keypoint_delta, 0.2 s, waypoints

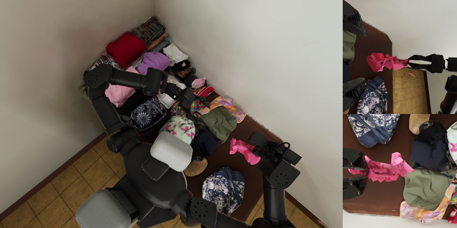R 458 906 198, 2 96 29, 58 -25 78, 11. L 190 834 369, 80 45 -39, -52 21 -83, 81. Camera 1250, 0 91 41, 100 0 0

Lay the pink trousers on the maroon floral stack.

R446476546507499504493505488 L525510480507501508496507506
